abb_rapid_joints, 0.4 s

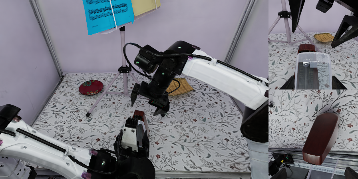R joints 57 116 127 -82 -9 70, 219 -11 228, 5 35 -94, -20 -91 -35, 85. L joints -93 100 58 2 -76 -43, 141 13 189, 96 -24 -14, -23 -97 7, 55. Camera -177 10 653, 76 3 -65, 3 -100 -1
T_ROB_R: MoveAbsJ [56.9,116.4,127.0,-81.7,-9.3,70.2], vmax, fine, tool0;
T_ROB_R: g_MoveTo 84.7;
T_ROB_L: MoveAbsJ [-93.3,99.8,58.5,1.9,-76.4,-43.3], vmax, fine, tool0;
T_ROB_L: g_MoveTo 54.9;

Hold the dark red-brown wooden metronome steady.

T_ROB_R: MoveAbsJ [58.8,120.5,132.2,-84.7,-0.8,71.2], vmax, fine, tool0;
T_ROB_R: g_MoveTo 85.8;
T_ROB_L: MoveAbsJ [-90.3,101.9,54.2,12.8,-76.7,-35.7], vmax, fine, tool0;
T_ROB_L: g_MoveTo 51.6;
